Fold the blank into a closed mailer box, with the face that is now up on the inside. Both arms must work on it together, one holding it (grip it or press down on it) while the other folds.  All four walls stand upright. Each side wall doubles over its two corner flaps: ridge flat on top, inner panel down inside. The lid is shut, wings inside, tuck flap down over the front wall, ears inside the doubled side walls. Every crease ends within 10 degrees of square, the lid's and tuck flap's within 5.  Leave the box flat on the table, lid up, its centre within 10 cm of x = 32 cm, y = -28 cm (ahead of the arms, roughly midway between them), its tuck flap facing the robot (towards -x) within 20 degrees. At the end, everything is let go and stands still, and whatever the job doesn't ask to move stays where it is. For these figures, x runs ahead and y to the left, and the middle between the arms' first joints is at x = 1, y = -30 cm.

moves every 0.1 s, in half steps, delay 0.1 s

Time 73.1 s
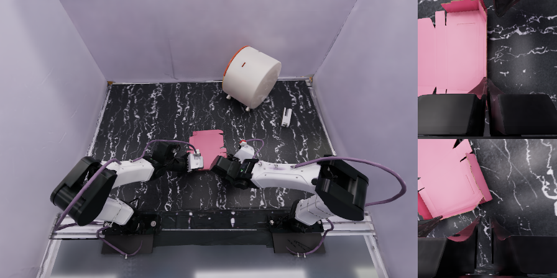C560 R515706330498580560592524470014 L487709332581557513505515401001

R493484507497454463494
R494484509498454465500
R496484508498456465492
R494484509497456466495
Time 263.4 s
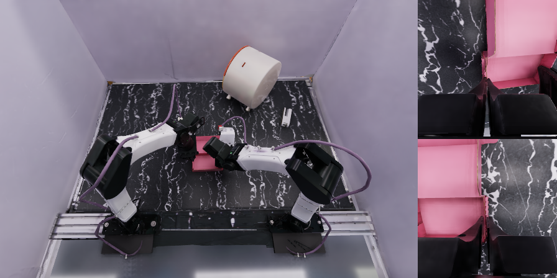C560 R511709346496579561600503502006 L481705346513596524599485506001

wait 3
L501502497
L502504499
L502504499
L500506500
L502504499499500498514
L502502499499500498509
L502500499499500498513
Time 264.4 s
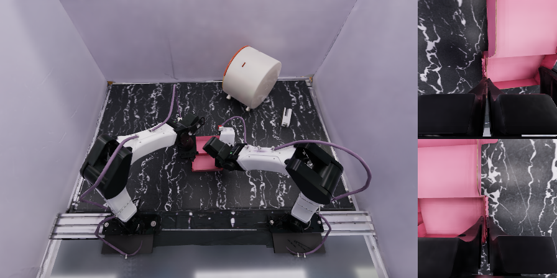C560 R511709346496579561600503502006 L481705346512596524599486507011

L502498499499504496505
L502496499499504496512
L503494498499506496509
L508494497499506496506
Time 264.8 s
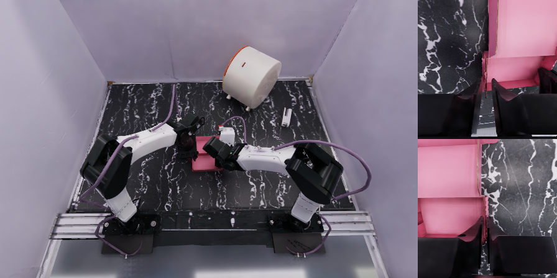C560 R511709346496579561600503502006 L481705346512596524599486508022

L511494498499506496500
L513496498499506496500
L516496499499506496500
L519496499499506496500
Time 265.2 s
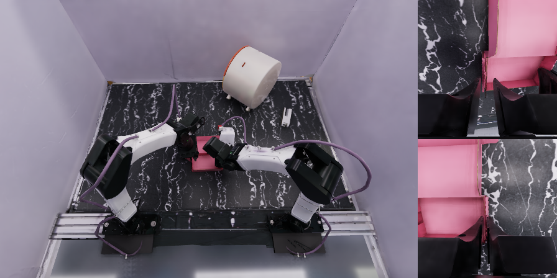C560 R511709346496579561600503502006 L481705346512596524599485509023

L521496498499506496500
L522496500499506496500
L521496498499506496500
L522496500501508497500
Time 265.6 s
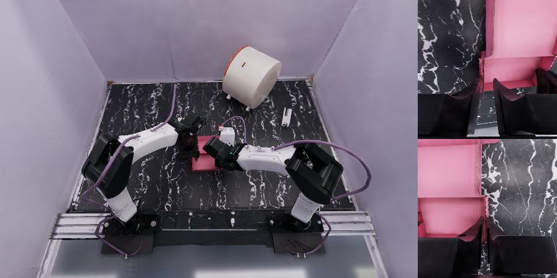C560 R511709346496579561600503502006 L482705346512596524598485509023

L522498497501508497500
L522500497501508497500
L521500498501506497500
L520500501501506497500
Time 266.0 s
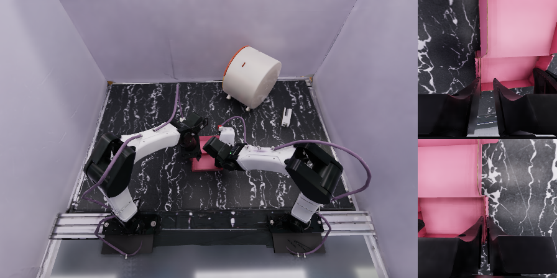C560 R511709346496579561600503502006 L484705345512596523599485509023

L521500503501506497500
L519502504501506497500
L518502502501506494500
L520504501501506494500
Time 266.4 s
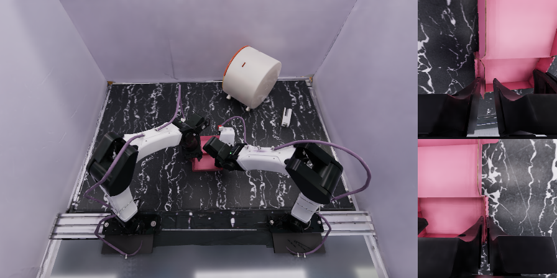C560 R511709346496579561600503502006 L484706346511597523599486509023

L520506501501506494500
L520508501501508494500
L520510501501508494500
L520510501501508494500
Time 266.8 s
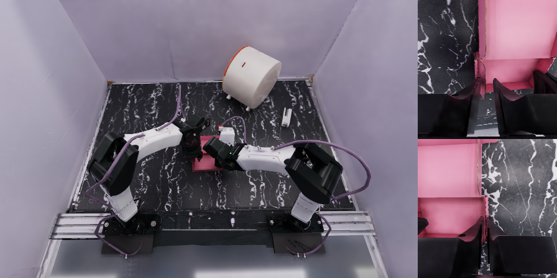C560 R511709346496579561600503502006 L485706346511597524599487509023

L520508501501508494500
L520508501501508494500
L520508501501508494500
L520508501501508494500
L520508501500508493500
L520508501500508493500
L520508501500508493500
L510496501501508494500
L503486501501506494500
L506482501500506493500
L507480500500506493500
L510476501500506493500
L510472501501506494500
L513474501501506494500
L514478500501506494500
L516482499500508493500
L516484499500508493500
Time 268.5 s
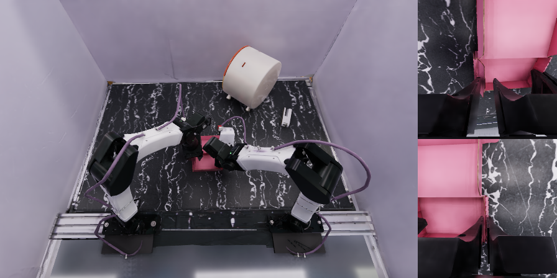C560 R511709346496579561600503502006 L485705346511596524599487509023

L514486496498506494500
L512488497499506496500
L511488495499506496500
L511490495499506496500
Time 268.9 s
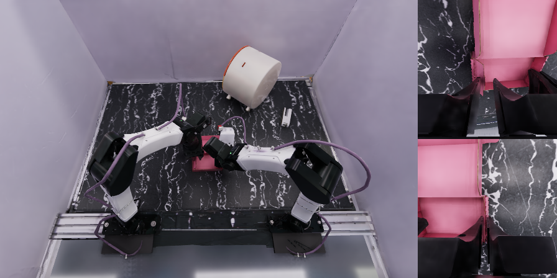C560 R511709346496579561600503502006 L486704346512596524599486509023

L508490494499506496500
L507490496499506496500
L505492497
L503492498
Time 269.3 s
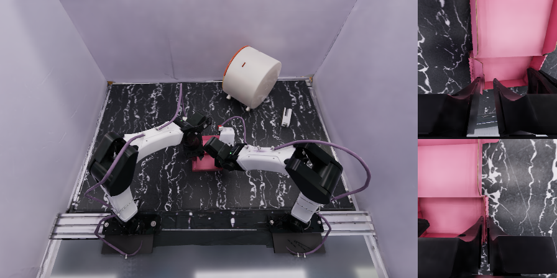C560 R511709346496579561600503502006 L487704346513596524599485508023

L502494499
L500494500
L498494501
L498494501
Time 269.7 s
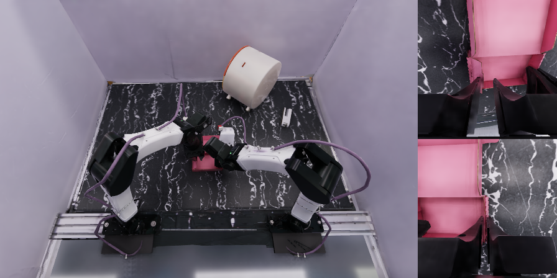C560 R511709346496579561600503502006 L487704346514596523599484507023

L498494501
L498494501
L498496501
hold
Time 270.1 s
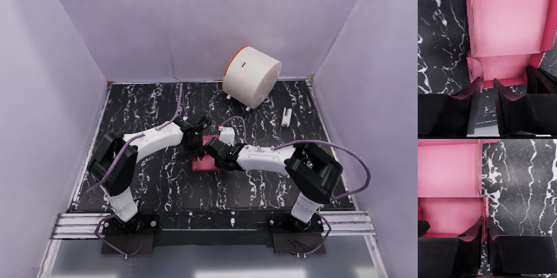C560 R511709346496579561600503502006 L487704346514596524599484506023

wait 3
L500506500
L502510499
L502514499
L502518499
L502520499
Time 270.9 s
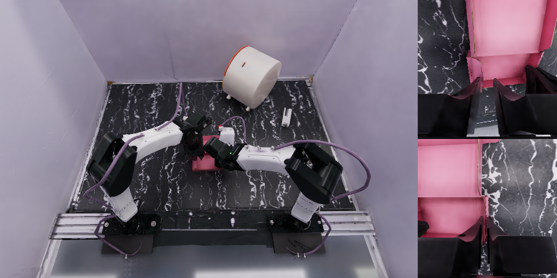C560 R511709346496579561600503502006 L487703346514596524598484506023

L501524497
L499528496
L498532494
L494536492
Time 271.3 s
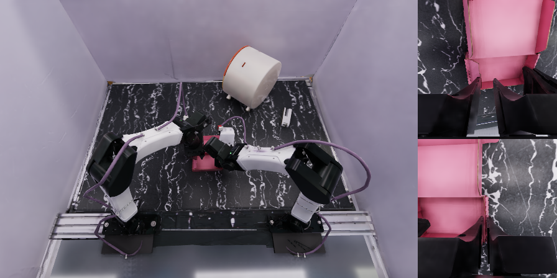C560 R511709346496579561600503502006 L488703347516595526598482506023

L493538490495498503500
L493536490493498504500
L494532492493500504500
L494532492495500503500
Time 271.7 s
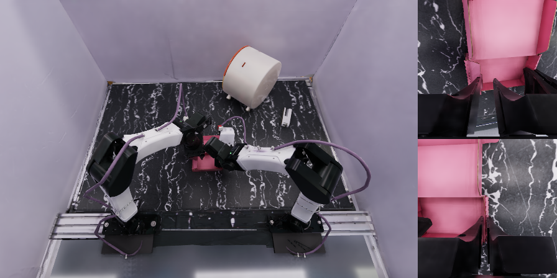C560 R511709346496579561600503502006 L488704347516595526598482506023

L494530492495500503500
L494530492493498504500
L494528492493498504500
L496522493495498503500
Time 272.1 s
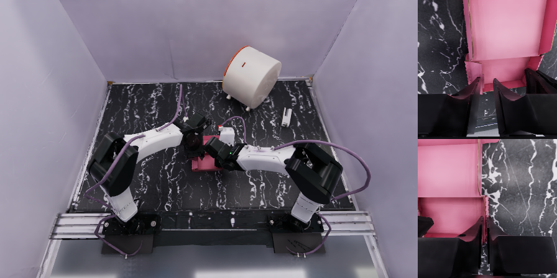C560 R511709346496579561600503502006 L488706347515596525598483506023

L497514495
hold
hold
hold
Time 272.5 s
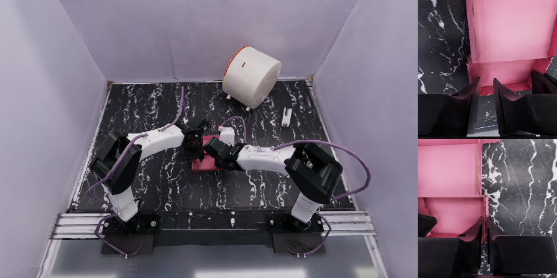C560 R511709346496579561600503502006 L487708346514596524599484506023

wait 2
L500488500
L501480502500502500500
L499472503
L499462503
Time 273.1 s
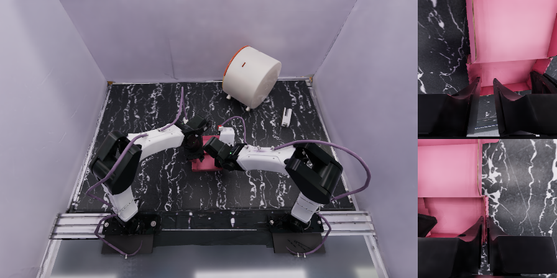C560 R511709346496579561600503502006 L487708346514596523599485506023

L496462505501502502500
L492464506502502506500
L485468503503502508500
L483470504501504509500
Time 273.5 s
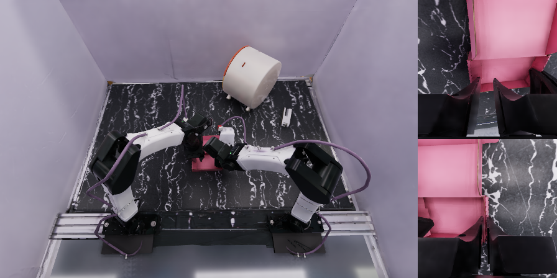C560 R511709346496579561600503502006 L487706346512597522599486507023

L479476504502504511500
L478476507504504514500
L478480510506502516500
L477484508506502516500
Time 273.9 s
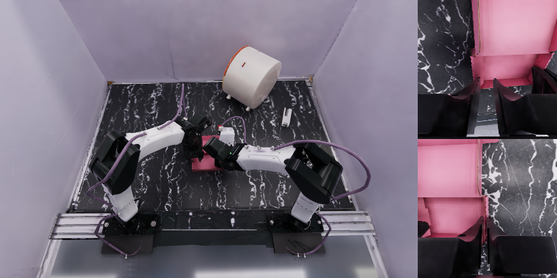C560 R511709346496579561600503502006 L485705345509597521599490507023

L477486508506504516500
L476490507504504517500
L481494508504504514500
L486500507503504512500
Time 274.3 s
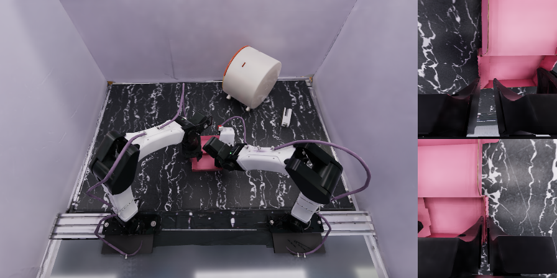C560 R511709346496579561600503502006 L483705345504598521600494507023

L490506507503504508500
L492512506503504508500
L493514507503506505500
L492518506503504505500
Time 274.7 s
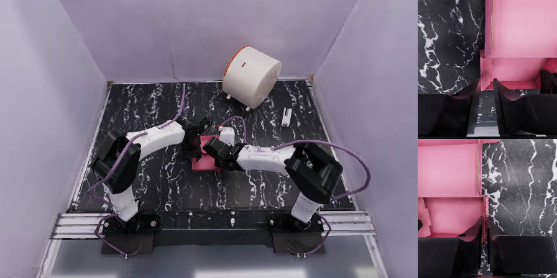C560 R511709346496579561600503502006 L483706346504598522600495507023

L491522504502504506500
L491522504502504506500
L491522504502504506500
L491522504503504505500
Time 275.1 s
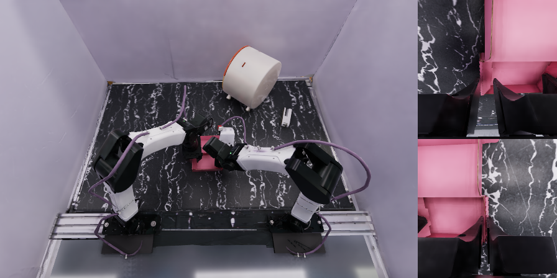C560 R511709346496579561600503502006 L483709346503598521600495507023

L491516504503504505500
L492510506503504505500
L492504506503504505500
L491504504502504506500
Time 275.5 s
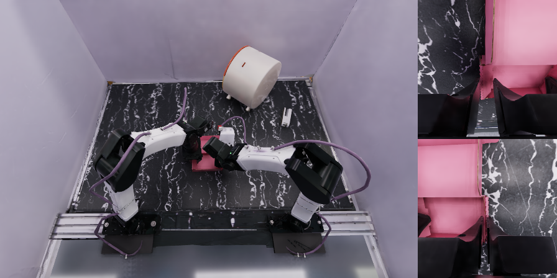C560 R511709346496579561600503502006 L483710346504598522600495507023

L491504504502504506500
L489504502502504506500
L491502504502504506500
L492500503502502506500
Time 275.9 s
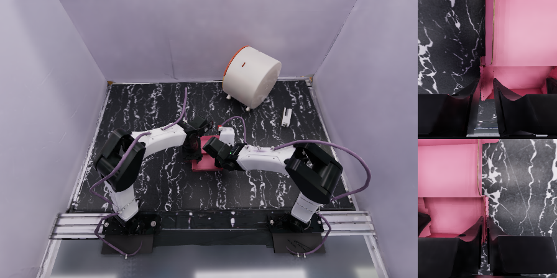C560 R511709346496579561600503502006 L482711346503597522600496506023

L494500502
hold
hold
hold
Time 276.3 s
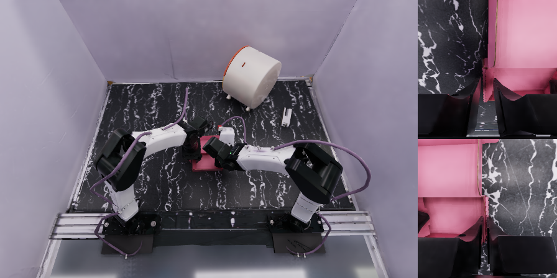C560 R511709346496579561600503502006 L481711346501597523600498505023

hold
hold
hold
L503498501
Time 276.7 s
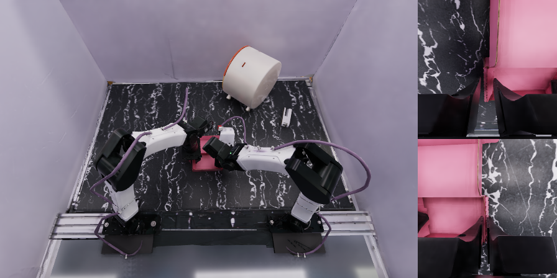C560 R511709346496579561600503502006 L481711346500597522600499505023

L504498502
L504498502
L504498502
L504498502
L504498502
L503498501
hold
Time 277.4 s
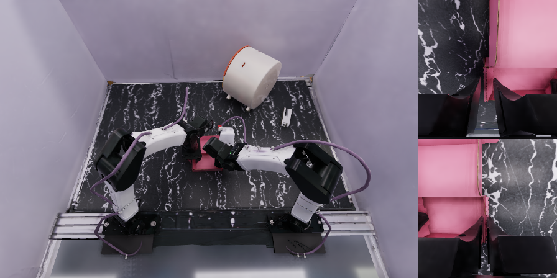C560 R511709346496579561600503502006 L481711346501597523600498505023

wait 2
L502500499499500498493
L502500499499500498493
L500502500499500498488
L500502500499500498493
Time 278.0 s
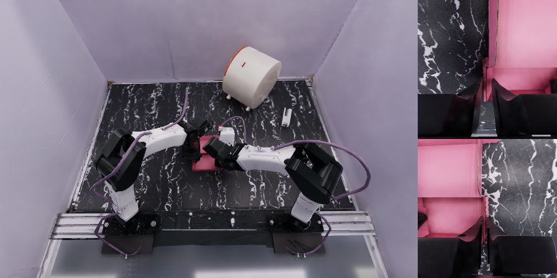C560 R511709346496579561600503502006 L481711346501597523600498505015

L500502500499500498492
hold
hold
hold
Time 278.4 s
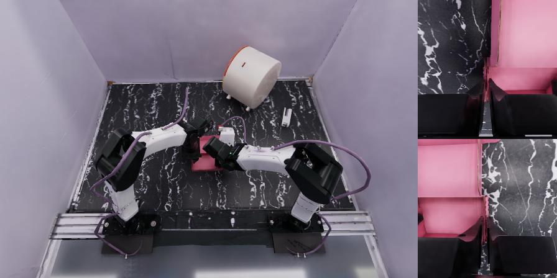C560 R511709346496579561600503502006 L481711346500597523600499505007

hold
hold
L501500502501500497514
L503500501501500497505
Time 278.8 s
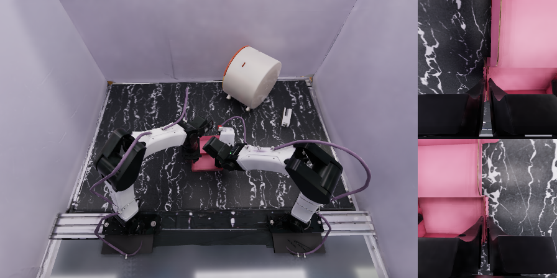C560 R511709346496579561600503502006 L481711346500597522600499505009

L502500499502500499510
L496500498
L494486499501500502505
L492472498
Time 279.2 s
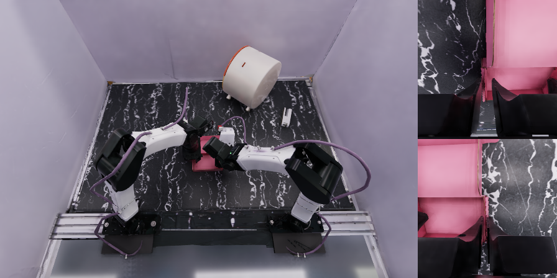C560 R511709346496580561600503502006 L482711346502597523600496505018

L491458497
L493444497
L498428518502500496500
L498418537504500492500
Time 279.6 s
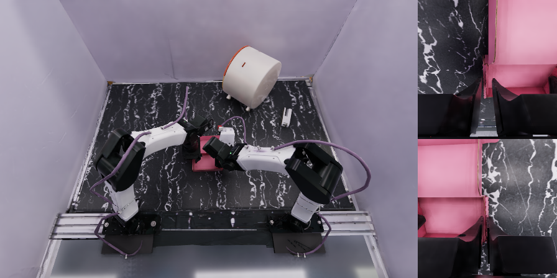C560 R511709346496579561600503502006 L482708346501598521600497505019

L497430550503502493500
L494450552
L495472547
L494494542496506505500
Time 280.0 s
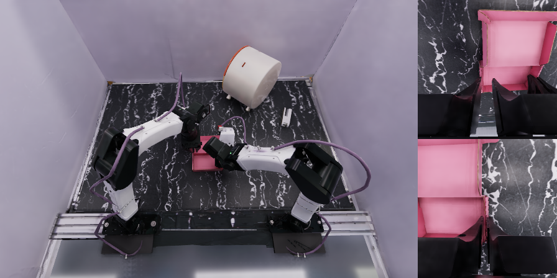C560 R511709346496579561600503502006 L483698356507596526599491506019

L494508538494506513500
L494510538494506521500
L495510539497506524500
L489512538497506528500
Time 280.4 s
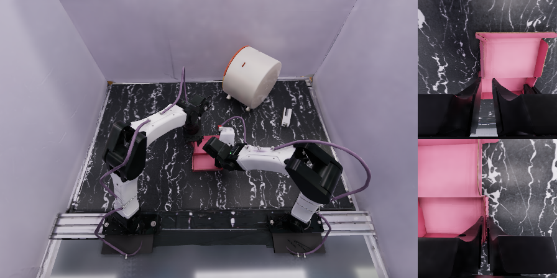C560 R511709346496579561600503502006 L485701363503597523600495505019

L483508521498504526500
L481508511499504520500
L478510500498504516500
L483506499501504512500
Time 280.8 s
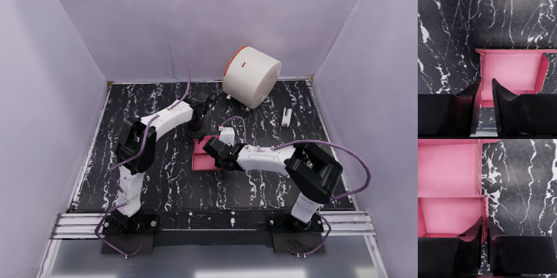C560 R511709346496579561600503502006 L484703367497598522600502504019

L486512500501502512500
L486518500499502510500
L486522500499502510500
L486524500501502509500
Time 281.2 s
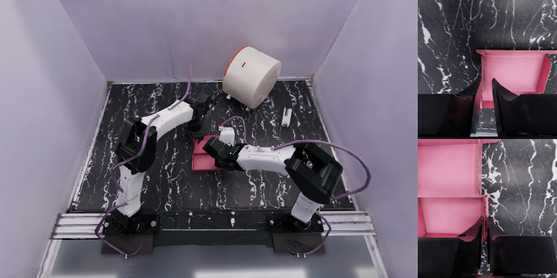C560 R511709346496579561600503502006 L484705367496597522600503504019

L486526500501502509500
L486526500501502509500
L488518503501502509500
L487514502501502509500
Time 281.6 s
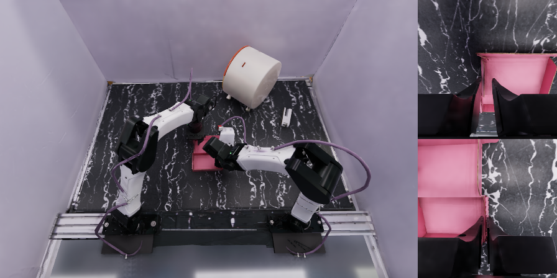C560 R511709346496579561600503502006 L484707367496597522600503504019

L487510502501502509500
L486506500501502509500
L486506500501502509500
L484506498501502509500
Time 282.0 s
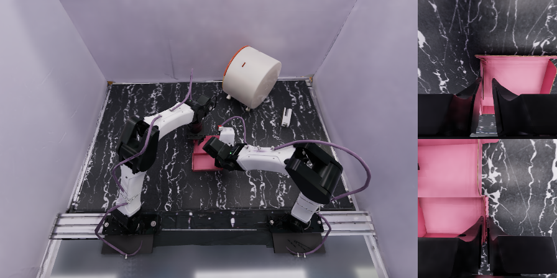C560 R511709346496579561600503502006 L484708367496597522600503504019

L486506497500502507500
L491506497
L496502501
hold
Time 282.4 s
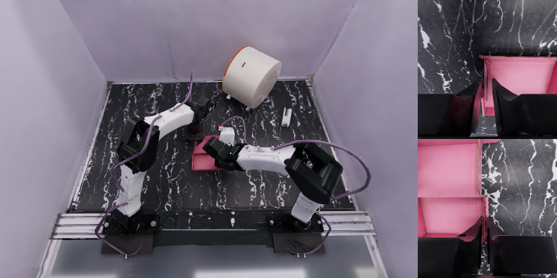C560 R511709346496579561600503502006 L482709367493597523600506503019

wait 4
L502498499
L500498500
L499498498500500500490
L499498498500500500490
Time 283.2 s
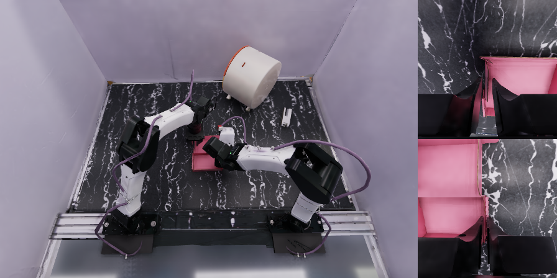C560 R511709346496579561600503502006 L482709367493597523600507503016

L499498498500500500484
L497498499500500500492
L497498499
hold
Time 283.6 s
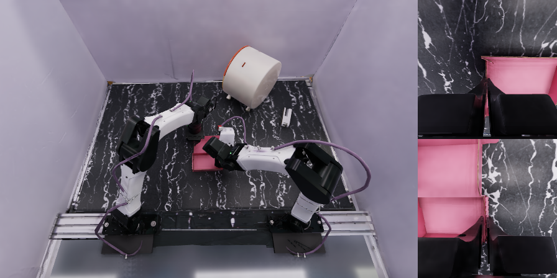C560 R511709346496579561600503502006 L482709367492597523600507502002

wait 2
L500498500499498498514
L500498500499498498510
L500496500499498498518
L502496499499498498508
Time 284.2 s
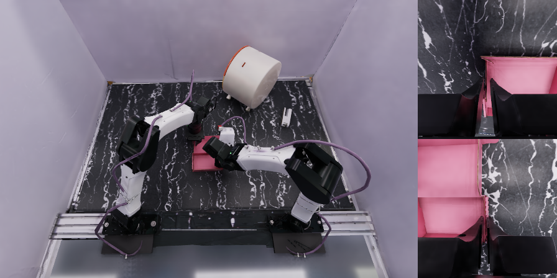C560 R511709346496579561600503502006 L482709367492597523600507502014

L503498505499498496513
L504498514500496493507
L504498524501496490512
L504498531501494487508
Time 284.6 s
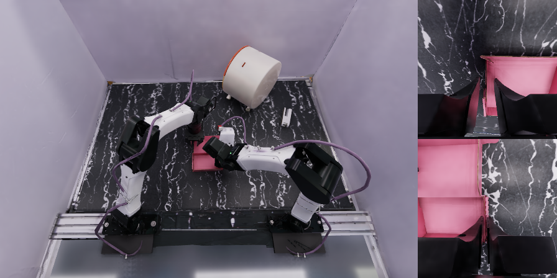C560 R511709346496579561600503502006 L481709367493597522600506503028

L507500539502496489505
L512504543503498491500
L514508546503500493500
L513510544503502493500
